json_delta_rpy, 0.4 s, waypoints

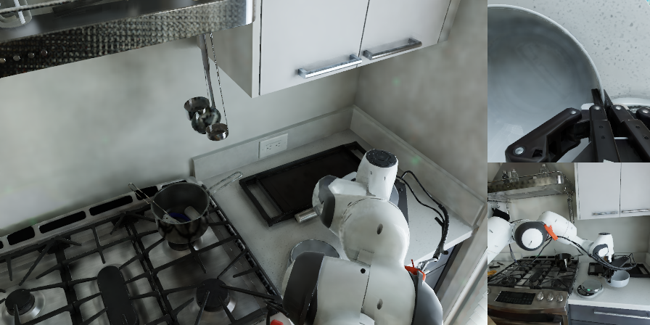R 723 -306 91, 16 -4 -99, -96 23 -16, 4. Camera -50 46 1035, 76 -3 -64, -4 -100 0

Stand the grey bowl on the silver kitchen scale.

{"arm": {"position": {"x": -6.8, "y": 3.7, "z": 28.6}, "rotation": {"roll": 0.2, "pitch": 0.5, "yaw": -0.3}, "grip": 0.00}}
